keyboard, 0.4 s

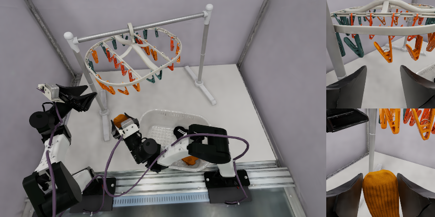R -196 617 373, -53 -31 79, 84 -4 54, 52. L -322 541 465, 61 -25 75, 77 -2 -64, 56. Camera 881, -2 83 56, 100 3 0

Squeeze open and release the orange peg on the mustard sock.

R> f1 x40 L> x1
